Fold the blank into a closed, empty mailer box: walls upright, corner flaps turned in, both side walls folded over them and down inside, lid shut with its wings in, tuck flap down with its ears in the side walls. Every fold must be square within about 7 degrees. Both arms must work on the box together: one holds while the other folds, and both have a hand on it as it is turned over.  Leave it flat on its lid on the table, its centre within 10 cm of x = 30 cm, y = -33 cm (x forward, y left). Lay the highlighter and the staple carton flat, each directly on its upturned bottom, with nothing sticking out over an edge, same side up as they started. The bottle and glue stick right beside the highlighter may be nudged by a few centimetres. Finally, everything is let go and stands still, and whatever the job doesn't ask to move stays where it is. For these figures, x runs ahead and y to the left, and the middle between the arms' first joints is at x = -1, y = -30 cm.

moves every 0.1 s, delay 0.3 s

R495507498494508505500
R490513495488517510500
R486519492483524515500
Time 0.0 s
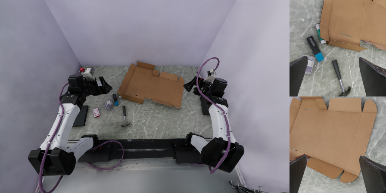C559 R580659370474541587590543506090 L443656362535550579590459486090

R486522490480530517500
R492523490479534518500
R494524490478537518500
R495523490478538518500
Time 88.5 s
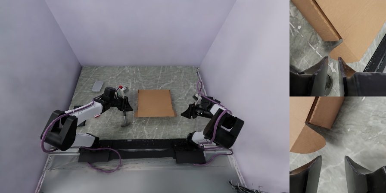C559 R575700339431556547573551546039 L482694341578557526561441447019

L503499507505503497500
L503498507504503497500
L502499504502503498500
L502500503502503498500
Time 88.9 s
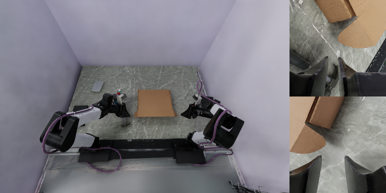C559 R575700339431556547573551546039 L479702336578558524561441447019

L501501503
L501500503
L501499502
L501498502
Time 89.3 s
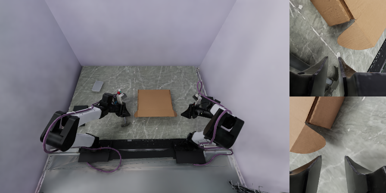C559 R575700339431556547573551546039 L479701336579557524559441445019

L501498502
L501498502
L501498502
L500498502
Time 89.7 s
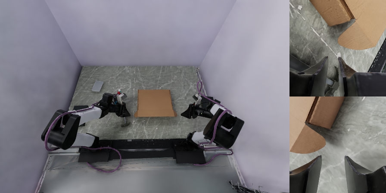C559 R575700339431556547573551546039 L479702336580556523558441444019

hold
hold
hold
hold
R494500499500500499460 L504500499499499500480
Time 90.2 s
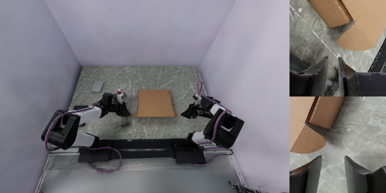C559 R575700339431556547573551546039 L479701337580555524558441443019

R488499499500500499461 L509498499499499500480
R482498499500500499474 L514497499499499500488
R477500497 L517496500
R477503497497501501500 L517495502500497501500
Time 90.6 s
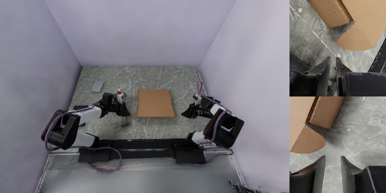C559 R575699339432556547573551546013 L479701337580555524558441443006

R478504497497501501500 L516496504500496501500
R481509498497502501500 L515501504499495502500
R484513497497502500500 L515505504499496501500
R490512498498503500500 L511506504500496501500
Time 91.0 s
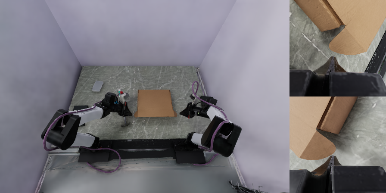C559 R568697339431555547572550548000 L484700336581555522556440443000

R492512499498502499500 L509506505500496501500
R493510500 L509504505501496501500
R494509500 L507503504501496501500
R493509499 L507503503501497501500
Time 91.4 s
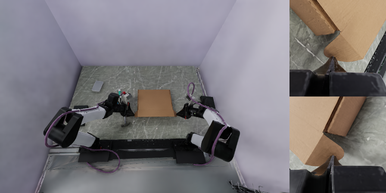C559 R564699338431555546572551546000 L488701336580556522557440444000

R493509499 L507502504501497501500
R493509498 L507503504501497501500
R493508498 L507503503500497501500
R493507499 L507502504501497500500
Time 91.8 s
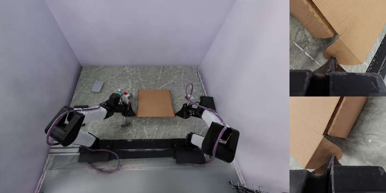C559 R562700338431556546573552546000 L489701336580556522557440444000

R493507499 L507500504501497500500
R494506499 L507500504501497500500
R497506499 L506500504501497500500
R498506499 L504500504501497500500
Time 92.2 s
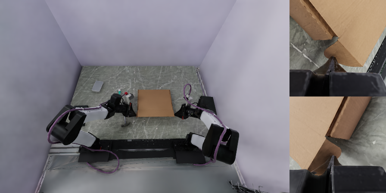C559 R560701338431556546572552546000 L491702336580556522558440444000

R499506498 L503500504501497501500
R499506498 L503500504501497501500
R499506498 L502500503
R499505498 L502500503
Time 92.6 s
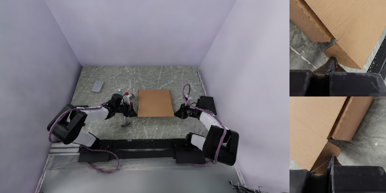C559 R559701338431556547573552545000 L492702336580556522557440444000

R499503499 L501500503
hold
hold
hold
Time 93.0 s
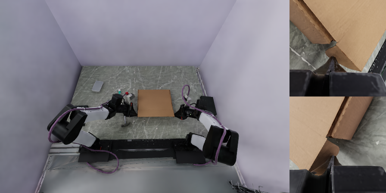C559 R559703337432557546573551545000 L492702337579556525559441445000

hold
hold
L501500499
R498500499 L502500499
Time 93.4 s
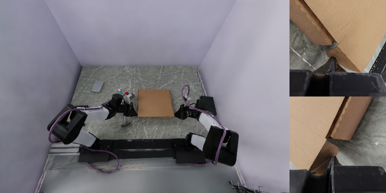C559 R559703338432557547574550545000 L492702337579556525560441445000

R498500499 L503500499
R497500500 L504500500
L502500501
hold
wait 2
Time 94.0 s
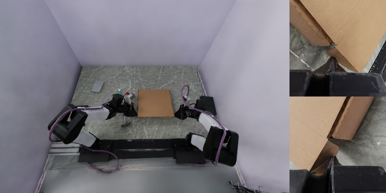C559 R558703337432557546573551545000 L493702337579556525559441445000

R503500500 L498500501
R505500500 L496500501
R509498500 L491498500
R512497500 L487497499
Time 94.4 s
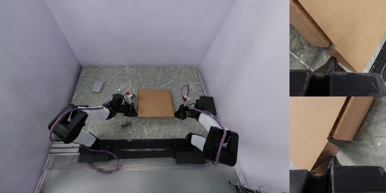C559 R558703338432557546573551545000 L494702337579556525559441445000

R512496499 L484496499
R510493500 L484495496
R508492500501497502500 L486496492499503500500
R507491500501497502500 L486498489499504500500
R506491499501497503500 L486500488498504500500
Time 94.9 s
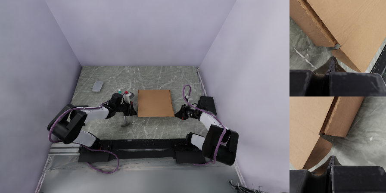C559 R562703338435559548576550542000 L491701339578556528561442446000

R504491500501496503500 L486500488498504500500
R501492500501496504500 L489501487498503501500
R499493500501496504500 L491503487497503501500
R497493500502497504500 L494504487497503501500
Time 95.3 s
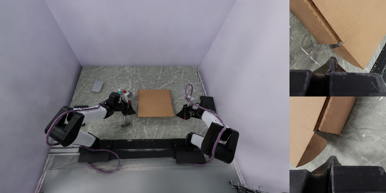C559 R565703338435559548576549542000 L489700340579555528560442446000

R498492500502498504500 L494505487497503501500
R498492501502498504500 L494504488498503500500
R498492501502498503500 L494504488498503500500
R498493501502498503500 L495504489498503500500
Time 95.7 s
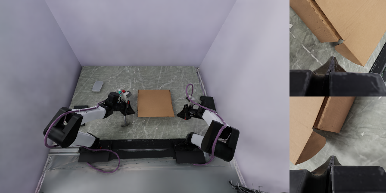C559 R565703338435559547576549543000 L488699339578555528560442446000

R498495501 L497503492
R498498500 L499501495
L499501498
hold
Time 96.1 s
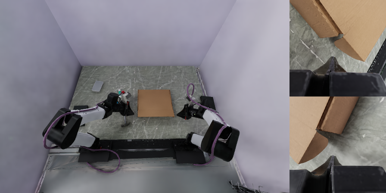C559 R565701338433557547574550545000 L487700337579556525559441445000

hold
hold
hold
R502484500503498495500 L498479501500499500540
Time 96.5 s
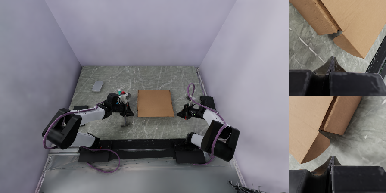C559 R565701338432556547573551546000 L486700336579556524559441445000

R504469500507495491500 L496458501500499500540
R503456501511492487500 L498444507500500500540
R502455498512491485500 L504439515502501500513
R493470492508491485500 L512463523499502503509
R487485489505493486500 L517490526495503505500
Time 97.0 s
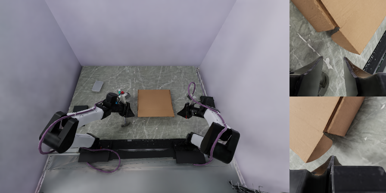C559 R565695339432555549574547549000 L485695336579556525559441445039

R485493490503495487500 L520505528494503506500
R483497494505497487500 L524509532495503506500
R481500497505499487500 L527503535499503505500
R479503500506500487500 L528498538501503504500
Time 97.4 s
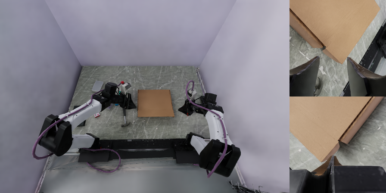C559 R562683339433556549571529564000 L489681344580555526558442443049

R479505503507501487500 L528499540502503504500
R480507507508504488500 L527502540501503505500
R481506510509505488500 L527504539501502505500
R480504512511506488500 L528505539501502506500
